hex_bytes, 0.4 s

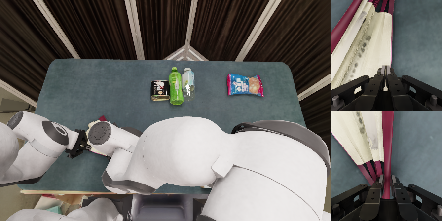R -179 805 125, 0 100 0, 78 0 62, 12. L -354 817 148, 28 96 -6, -26 1 -97, 1. Camera 852, 0 93 37, 100 -1 0

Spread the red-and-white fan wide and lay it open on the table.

7B28E77C36D98BBBBBFE98018068088057FB7F5FEF
